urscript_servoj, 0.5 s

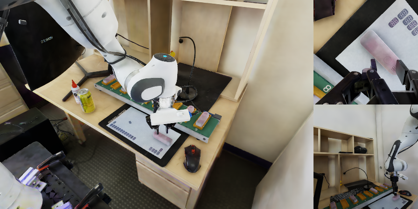R joints -16 25 -3 -128 5 153 -70, 513 -185 55, 1 1 -100, -70 71 1, 36. Camera 86 -468 632, 62 45 -64, 58 -81 -1
servoj([-0.2850, 0.4286, -0.0590, -2.2282, 0.0934, 2.6620, -1.2176])
rq_move(151)

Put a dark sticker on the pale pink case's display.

servoj([-0.4019, 0.3284, 0.0334, -2.3907, -0.0219, 2.7171, -1.7648])
rq_move(149)
